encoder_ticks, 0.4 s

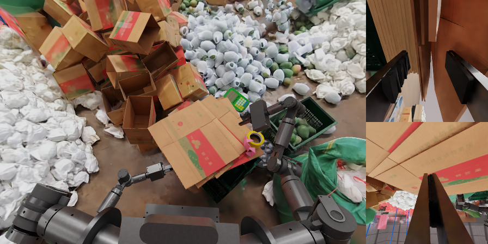R joints 149 -71 -67 -56 24 122 89, 608 -324 912, -2 62 -78, -100 -3 0, 0. L joints 86 99 -90 -74 -82 48 12, 380 57 737, 38 -93 0, 1 0 100, 40. Camera -32 -8 2031, 49 2 -87, 6 -100 1
3745,1244,1287,1411,2317,3431,3066,0,3027,3174,1023,1204,1114,2591,2186,40

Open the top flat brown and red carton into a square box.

3745,1244,1287,1411,2317,3431,3066,0,3012,3138,1043,1201,1091,2584,2163,39
